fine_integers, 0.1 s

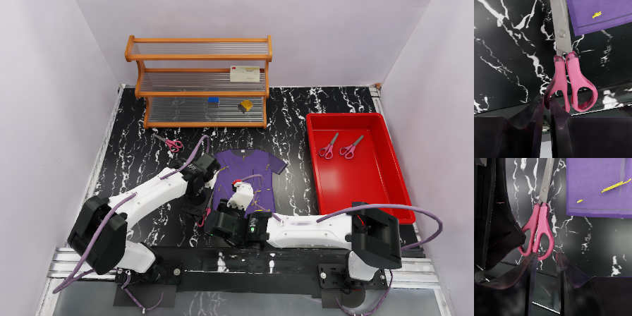R 143 106 96, 64 37 -67, 1 -88 -48, 21. L 160 171 68, 4 -5 -100, -28 -96 4, 6. Camera -142 32 947, 51 2 -86, 2 -100 -1
14301,10577,9586,-24979,2212,-9108,2063,16022,17061,6757,30670,-4401,670,646

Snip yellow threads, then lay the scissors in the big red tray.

15054,10584,10054,-24868,2261,-9468,2066,15990,15933,7815,29943,-4779,1075,0
